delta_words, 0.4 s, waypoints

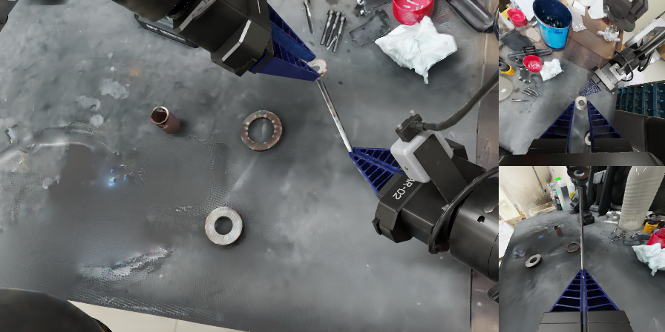R -36 673 208, -73 35 59, 66 15 73, 5. L -70 539 263, 63 75 -19, 16 -36 -92, 25. Camera 717, -22 93 28, 97 23 0

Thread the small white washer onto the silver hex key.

R right 0 tipaway 0 close 5 L right 1 down 8 near 2 tipaway 0 close 12
